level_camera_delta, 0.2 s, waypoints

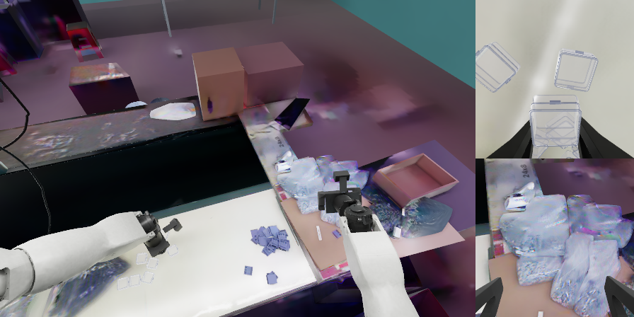R 342 720 435, 8 60 79, 99 -14 2, 89. L -296 918 307, 0 100 0, 63 0 -77, 37. Base. Camera 980, 0 77 63, 100 0 0

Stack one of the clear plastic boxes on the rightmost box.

L514499505500510500495 B499500501
